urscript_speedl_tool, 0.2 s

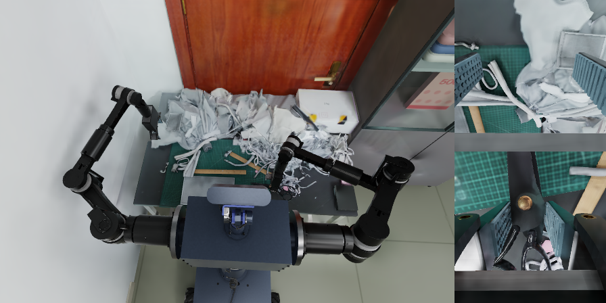R 230 1294 505, 0 100 0, 25 0 97, 33. L -373 1149 768, 1 98 21, 5 -21 98, 82. Camera 1360, -1 87 49, 100 1 0

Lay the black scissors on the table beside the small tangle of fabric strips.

speedl(in_tool([-0.270, -0.013, 0.006, 0.00, -0.04, -0.34]), a=5) # right
rq_move(255) # right
speedl(in_tool([0.000, 0.000, 0.000, 0.00, 0.00, 0.00]), a=5) # left
rq_move(1) # left
